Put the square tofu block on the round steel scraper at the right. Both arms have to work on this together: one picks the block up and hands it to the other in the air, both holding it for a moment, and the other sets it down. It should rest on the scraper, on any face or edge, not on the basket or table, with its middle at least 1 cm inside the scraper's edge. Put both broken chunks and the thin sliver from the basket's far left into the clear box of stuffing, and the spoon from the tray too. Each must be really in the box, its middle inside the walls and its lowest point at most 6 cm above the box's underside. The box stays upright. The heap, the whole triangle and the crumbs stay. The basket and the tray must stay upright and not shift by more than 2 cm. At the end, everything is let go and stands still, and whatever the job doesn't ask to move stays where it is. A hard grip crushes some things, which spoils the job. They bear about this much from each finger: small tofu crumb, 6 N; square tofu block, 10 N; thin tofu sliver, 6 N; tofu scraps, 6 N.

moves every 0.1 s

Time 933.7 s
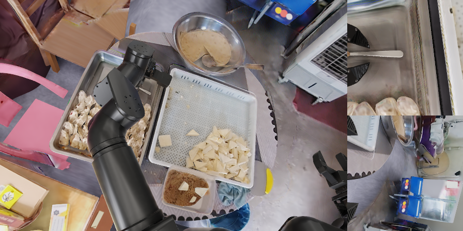C563 R695660304502527596600499498094e653688193 L520727378502599510468510406023e500626298

L503503501500500499482
L503501501500500499482
L502500501501500500487
L503500501
L502500500
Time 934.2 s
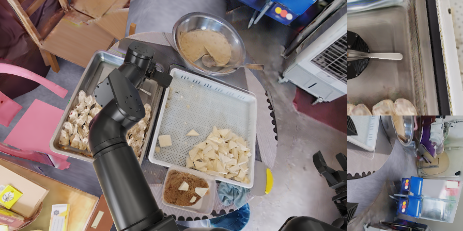C563 R695660304502527596600499498094e653688193 L521727378503599511468511406007e500626298

hold
hold
L500489500
L500478500
L500465502
L500459501
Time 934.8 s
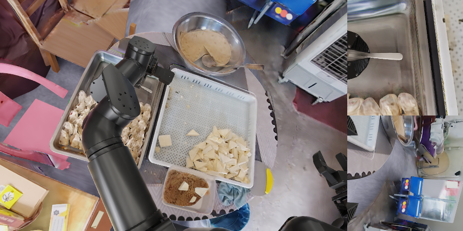C563 R695660304502527596600499498094e653688193 L521720378503599510468510406007e497621298

L501455502
L500455502e485484493
L501473502e490493495
L503489502
L502499499
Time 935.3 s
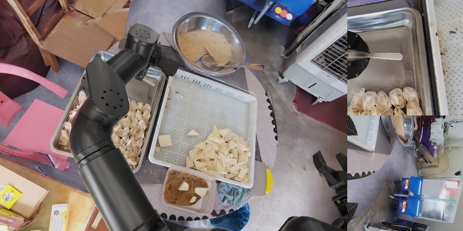C563 R695660304502527596600499498094e653688193 L521705378503599510468511406007e492615295

hold
hold
L500498501
hold
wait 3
L506499487
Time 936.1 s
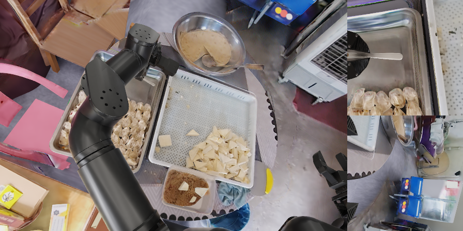C563 R695660304502527596600499498094e653688193 L521704378503599511468511406007e491614295

L512499473499499500500
L517499465
L518498465499500501500
L518498465
L518498465499500501500
